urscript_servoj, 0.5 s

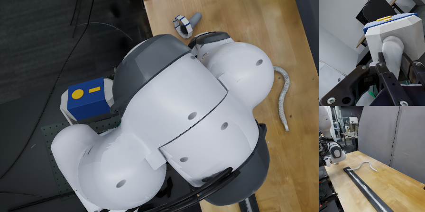R joints 21 30 5 -139 25 79 58, 75 183 185, -100 2 4, -2 63 -77, 30. Camera 181 98 900, -1 4 -100, 97 -24 -2
servoj([0.3596, 0.5228, 0.0828, -2.4216, 0.4301, 1.3841, 1.0185])
rq_move(168)

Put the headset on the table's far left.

servoj([0.3509, 0.4451, 0.0968, -2.4401, 0.4399, 1.3327, 1.0435])
rq_move(254)
